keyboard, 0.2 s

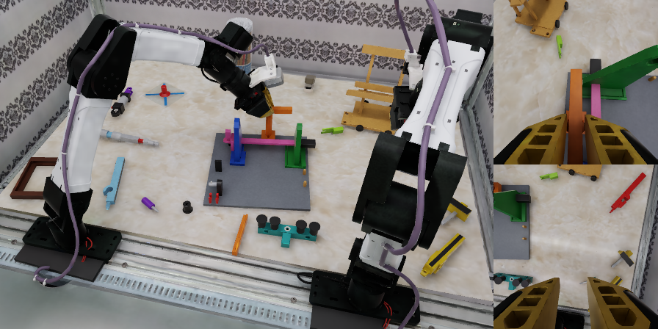R 302 506 614, 3 91 41, 100 -1 -6, 25. L 53 640 847, 71 71 -1, -3 2 -100, 16. Camera 755, 0 70 71, 100 1 0

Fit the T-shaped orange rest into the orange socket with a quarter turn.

L> x15
